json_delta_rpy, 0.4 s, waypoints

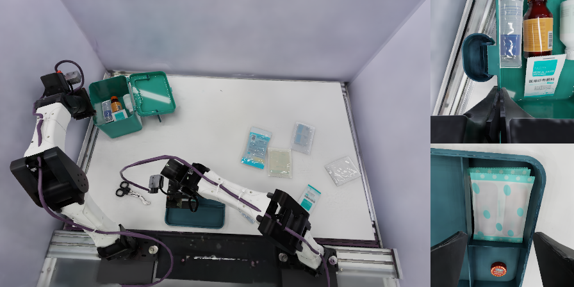R 197 119 51, -2 35 -94, 100 4 -1, 72. L 474 513 123, 56 18 -81, 37 -93 5, 2. Camera 49 10 866, 39 2 -92, 5 -100 0

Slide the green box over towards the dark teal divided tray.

{"right": {"position": {"x": 3.4, "y": -88.8, "z": 46.0}, "rotation": {"roll": -0.1, "pitch": 0.1, "yaw": -21.0}, "grip": 0.89}, "left": {"position": {"x": -4.8, "y": -0.8, "z": -4.9}, "rotation": {"roll": -0.2, "pitch": 0.9, "yaw": -0.3}, "grip": 0.00}}
